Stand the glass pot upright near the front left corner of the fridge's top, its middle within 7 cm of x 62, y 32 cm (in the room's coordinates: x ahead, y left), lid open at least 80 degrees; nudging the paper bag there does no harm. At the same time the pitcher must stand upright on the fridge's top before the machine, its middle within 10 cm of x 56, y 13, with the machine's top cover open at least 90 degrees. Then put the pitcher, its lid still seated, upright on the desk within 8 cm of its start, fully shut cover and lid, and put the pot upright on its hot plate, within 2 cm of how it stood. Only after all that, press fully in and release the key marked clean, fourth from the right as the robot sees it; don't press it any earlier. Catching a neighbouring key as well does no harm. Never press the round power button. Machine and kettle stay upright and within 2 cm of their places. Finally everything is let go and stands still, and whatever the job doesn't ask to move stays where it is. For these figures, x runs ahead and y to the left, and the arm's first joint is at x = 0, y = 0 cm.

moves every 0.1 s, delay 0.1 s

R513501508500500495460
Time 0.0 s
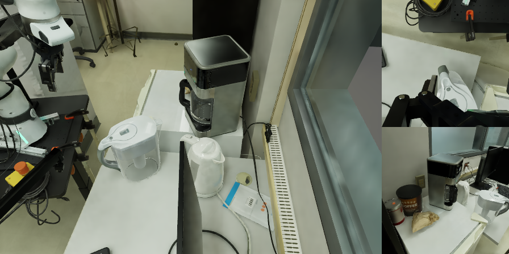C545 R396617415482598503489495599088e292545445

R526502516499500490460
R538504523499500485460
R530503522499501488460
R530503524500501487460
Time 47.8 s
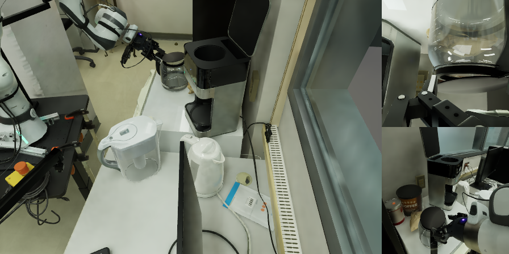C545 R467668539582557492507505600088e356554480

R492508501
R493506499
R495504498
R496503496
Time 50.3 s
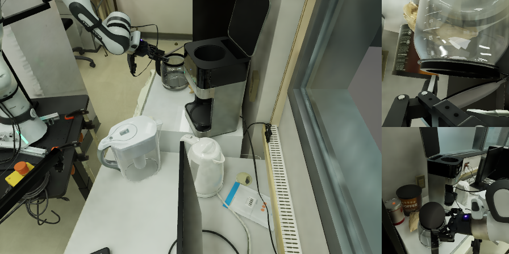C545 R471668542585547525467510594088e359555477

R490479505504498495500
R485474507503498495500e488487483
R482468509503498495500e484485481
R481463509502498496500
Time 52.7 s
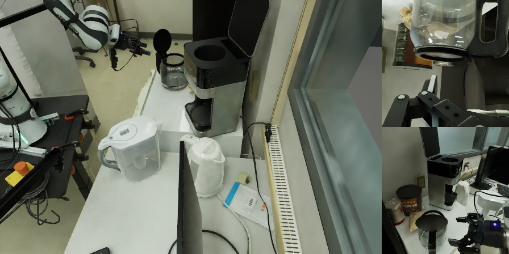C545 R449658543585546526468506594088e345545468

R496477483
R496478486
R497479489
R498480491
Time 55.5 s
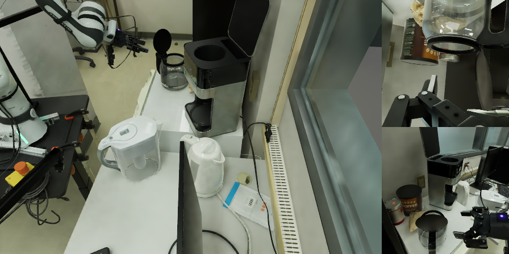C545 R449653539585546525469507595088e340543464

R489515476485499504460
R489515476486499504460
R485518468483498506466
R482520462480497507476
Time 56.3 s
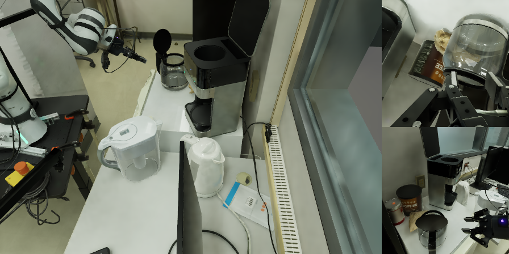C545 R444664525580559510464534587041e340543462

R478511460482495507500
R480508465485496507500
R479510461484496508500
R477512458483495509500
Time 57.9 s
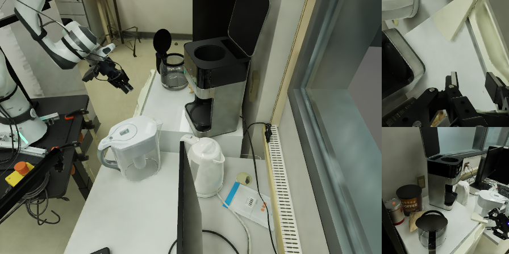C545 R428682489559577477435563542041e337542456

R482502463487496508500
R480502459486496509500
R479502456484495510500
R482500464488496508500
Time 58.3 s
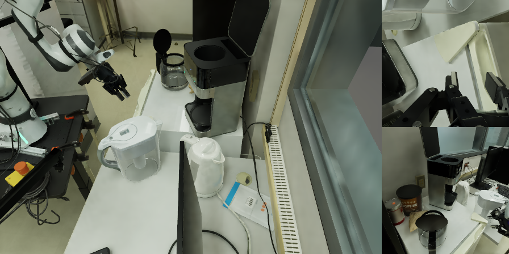C545 R424685479553579468427561529041e337541455

R480500461487495509500
R479500456485494510500
R481498462488495509500
R480498459487495510500
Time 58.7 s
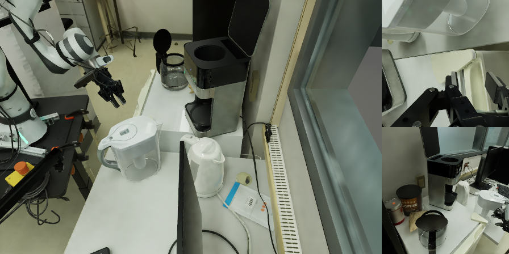C545 R421686470548579461420558518041e336541454

R479497456486494511500
R481496463488495509500
R480495460488495510500
R478494457487494511500
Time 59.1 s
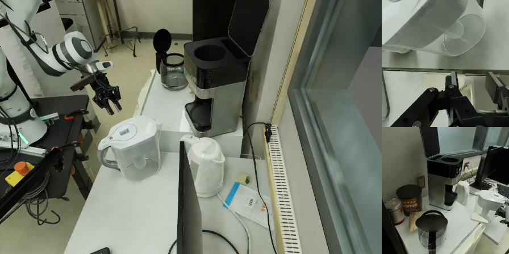C545 R417688460542577453414551506041e335541453

R481493462489495509500
R479492459489495510500
R478490456488494511500
R480490462489495510500
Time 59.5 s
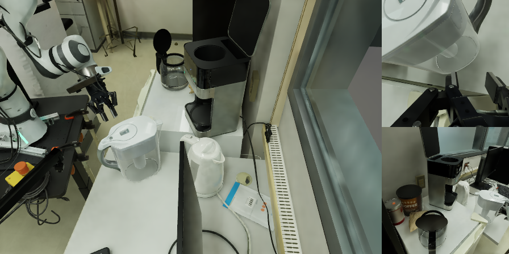C545 R414687449538575446409541494041e334541451

R480488459489495510500
R482487458489495510500
R483486458490495509500
R486488469493496506500
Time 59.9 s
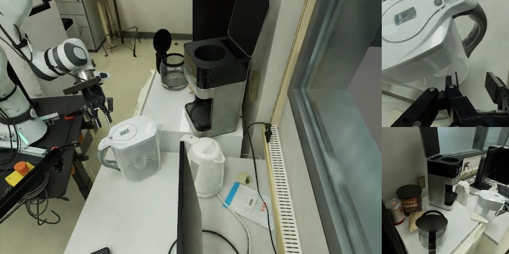C545 R410685436532571437405528484041e331540449

R488488474494496505500
R489488476495495504500
R490488476495496503500
R491489478495496503500
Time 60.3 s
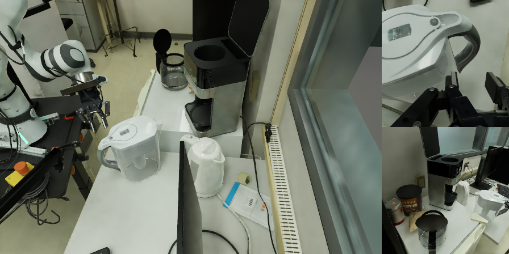C545 R408683430529569434404521479041e329540447

R492490481496497502500
R492491484497497502500
R493491485497497501500
R493492485497497501500
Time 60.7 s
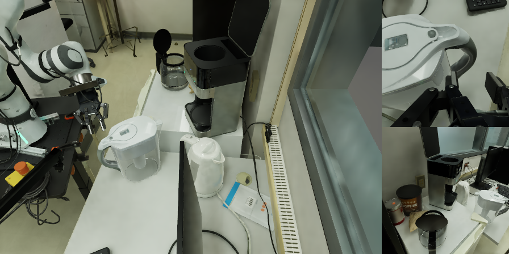C545 R408682426528568432404517477041e327540446

R492492485497497501500
R492492487498498501500
R493493490
R494494492
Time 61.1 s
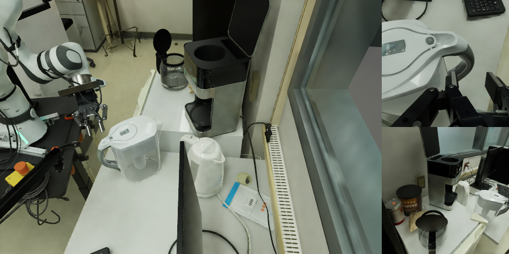C545 R407681424528566431404514475041e326540445

R494495494
R494495494
R494495495
R494495495
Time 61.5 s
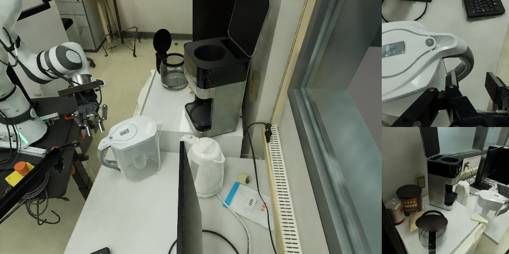C545 R407681423528566431404514475041e325540445

R494495495
R496496497
R498497499
R499499500
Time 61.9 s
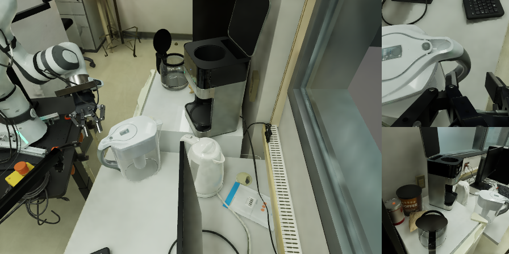C545 R406680422529566431404515474041e323540444

hold
hold
R501502500
R501502500
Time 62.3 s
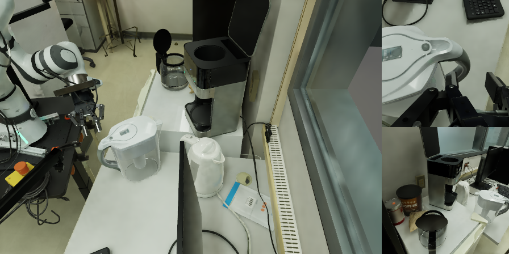C545 R405679422529566431405515474041e321540443

R501502500
R501502500
R501502500
R501502500
R502502500
R502501500
R502500500
R503500500
R503499500
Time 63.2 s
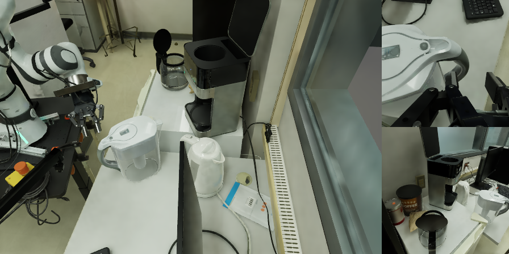C545 R405680422529566431405514474041e322540443

R502500500
hold
hold
hold
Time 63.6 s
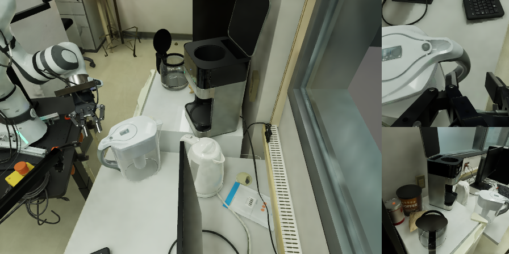C545 R406680422529566431405514474041e323540444

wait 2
R502511494500498499500
R504523487500495499500
R505534482501494500500
R504541480502495501500
R504533486502497501500
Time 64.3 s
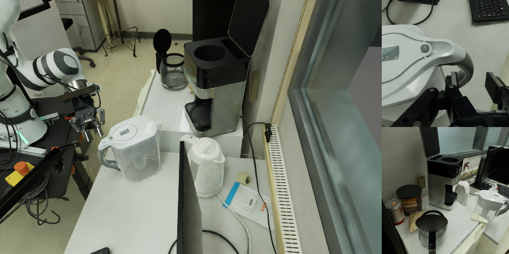C545 R407684417534564432407516468041e328540444

R506530489502498501500
R507527492502498501500
R506522494503499501500
R506519493503500501500
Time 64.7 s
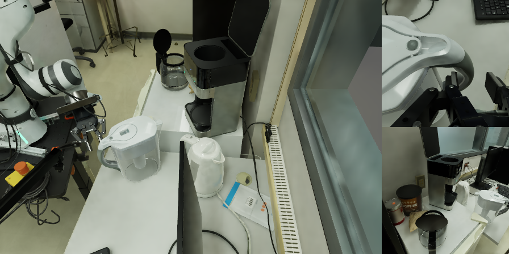C545 R408692413536564432408515465041e340542446

R506516494
R506514495
R504511497
R503510498
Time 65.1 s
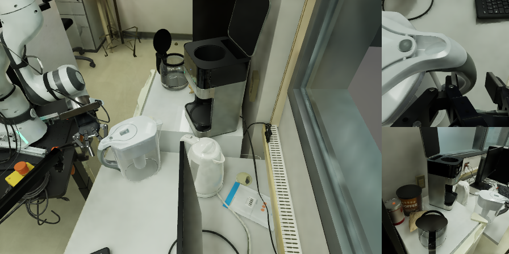C545 R410695410536564433408514464041e347544447

R503510499
R503510498
R503510498
R503509498
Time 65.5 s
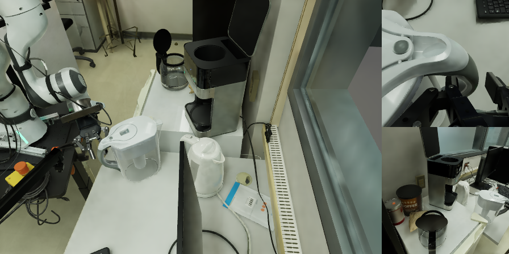C545 R411697408536564433408514464041e350545448

R502507500503501500500
R501505502503501500500
R500504504503500499500
R500503504503500499500
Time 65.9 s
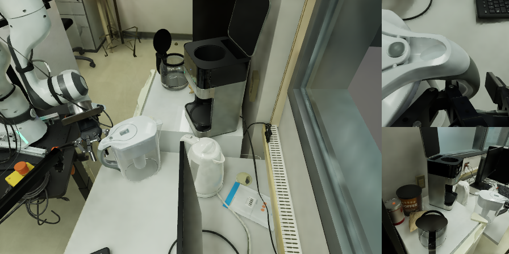C545 R412698407536565432408514464041e353546448

R500503504503500499500
R499502504503501500500
R499502503
R500501502
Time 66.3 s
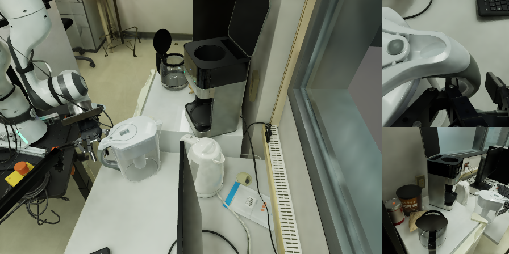C545 R412699407536565433408515464041e353546448

hold
hold
hold
R500499501500500500460
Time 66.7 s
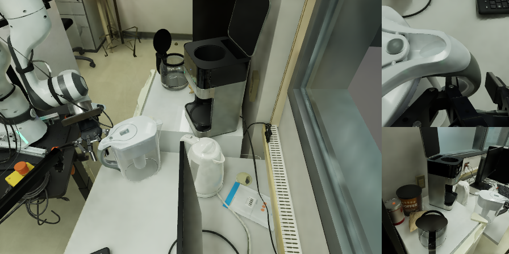C545 R412699408536566434408515465041e353546448

R500499501500500500460
R500499501500500500462
R500499501500500500472
R499499500499500500477
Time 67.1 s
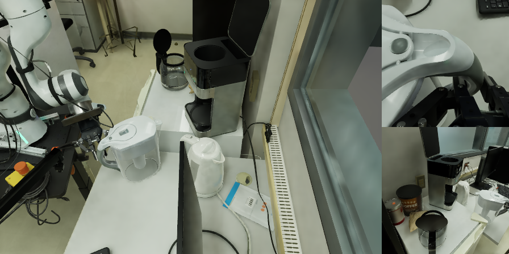C545 R412699408536566434408515465024e353546448

R499499500499500500477
R499499500499500500477
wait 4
R499490500
R499482500
R501458505
R503435510
R506415514500498497490
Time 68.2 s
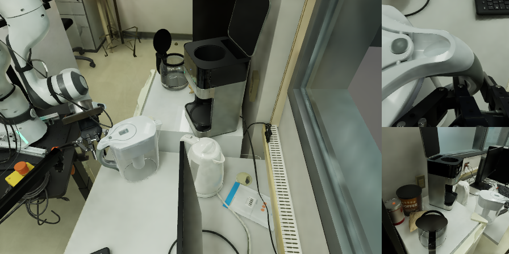C545 R411697408533567433407511466024e349545447

R508424513501498494490
R508417513501497492490
R507415514500498493490
R507409516500498494490
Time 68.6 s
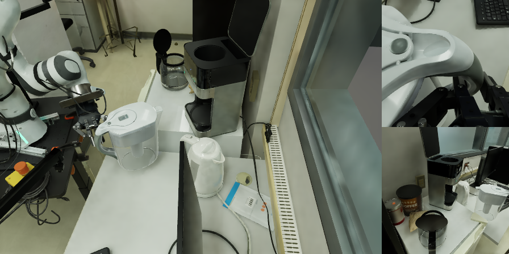C545 R412679412532568434407510465024e323541442

R508426512500498494490
R511434522500496493490
R514443532499496493490
R518455542499496494490
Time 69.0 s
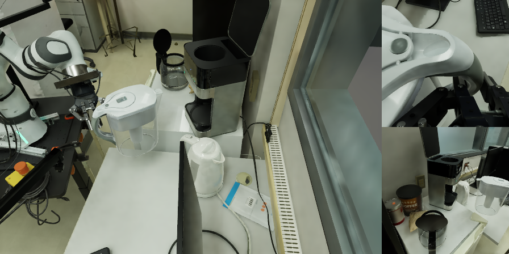C545 R413663417533568435407511464024e305542439

R523465549499495494490
R527472549499495495490
R526475536499497495490
R529477536499498495490
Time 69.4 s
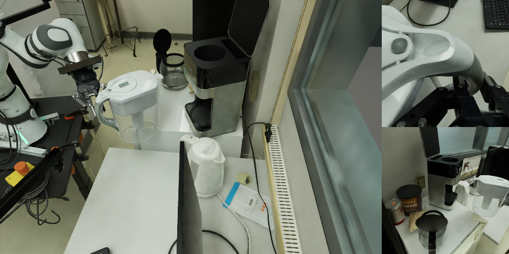C545 R415659431537568437409511460024e303543438

R532479538499498495490
R534480544500498495490
R532480539500499494490
R533481541500499494490
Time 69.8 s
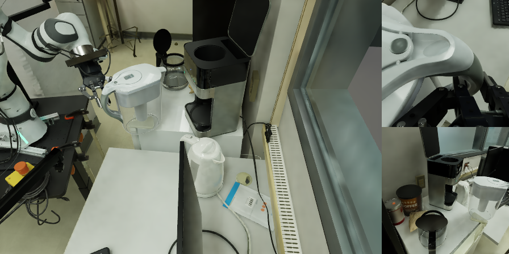C545 R418659440538568438410510457024e307542440

R533481543500499493490
R534481548500499493490
R531482542500500493490
R532482544500500494490
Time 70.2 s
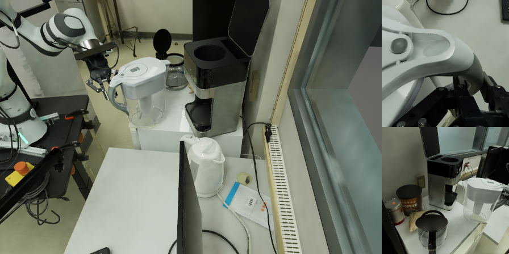C545 R423658452540568439412510453024e315540444

R532482545500500494490
R533482549501500494490
R531482542501500493490
R529489540501500493490
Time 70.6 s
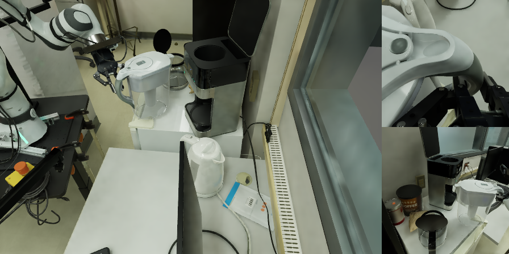C545 R427658462541568440413510451024e321540448

R527495536500501493490
R525497531500501494490
R522501523500502494490
R520501516501502494490
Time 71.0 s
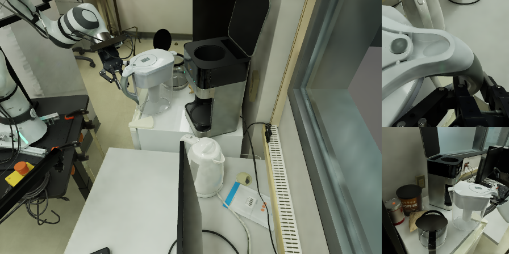C545 R430662471543568441414509449024e329540453

R518500511501502493490
R518497509501502493490
R517495509501500493490
R517497508500500494490
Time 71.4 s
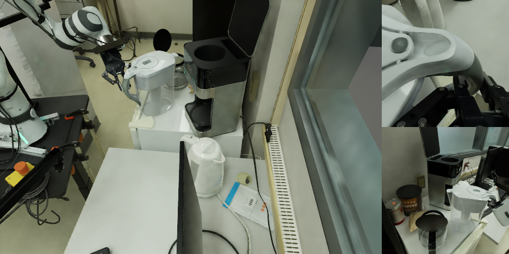C545 R431665472542568440413510452023e332541456

R517499508500499494490
R517501508500499495490
R516502508501499495490
R516503508501499496490
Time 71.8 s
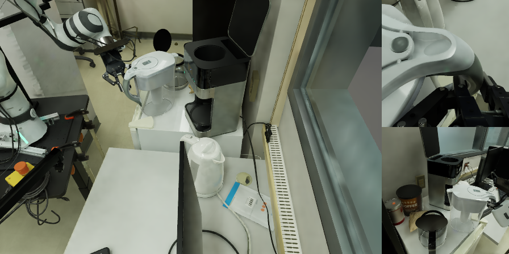C545 R431666472542567439413512452023e334541456

R516502508501499496490
R515502508501499496490
R515502508501499496490
R515501508501499496490
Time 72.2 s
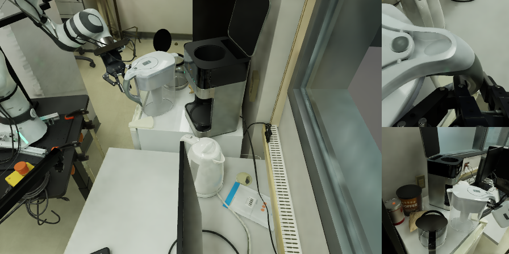C545 R431666472543567439413512452023e334541457

R515501508501499497490
R515501508501499497490
R514501507501499497490
R512501507501499497490
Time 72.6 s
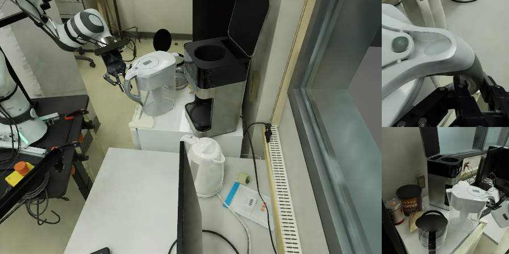C545 R432667472544566439413512452023e335541457

R510501505
R506501504
R503501503
hold
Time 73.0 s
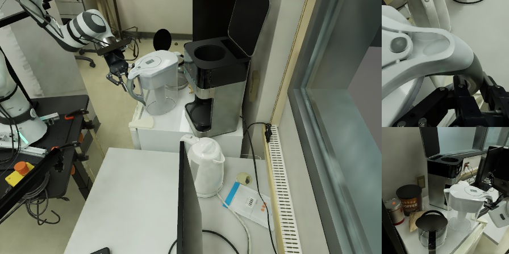C545 R435667473545565440414514451023e337542458

hold
hold
hold
R499500500501500500519
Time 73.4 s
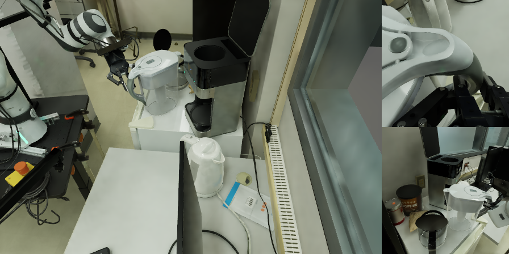C545 R435667474546566440414515451023e337542458

R499500500501500500519
R499500500501500500519
R497500496499500501511
R496499496
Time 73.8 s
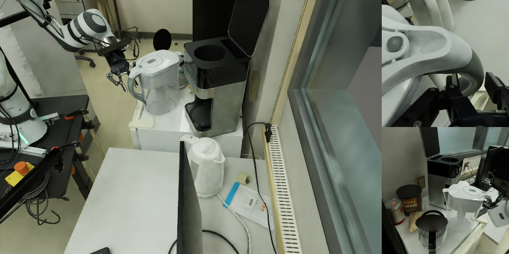C545 R436667475546567441414517452042e337542458

R496499496
R496499496
R496499496
R497499496
R498498496
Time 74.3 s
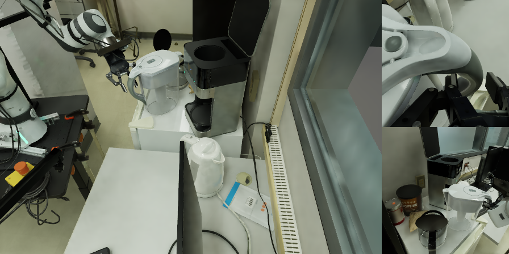C545 R435667474546566441414517452042e337542458

R499498497
R499498498
R496492503
R492486508
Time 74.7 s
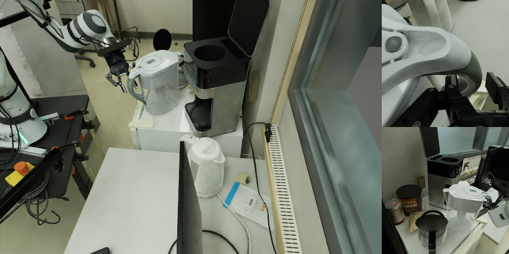C545 R435667474546566440414515451042e337542458

R492487509
R493490508
R494494505
R494497502
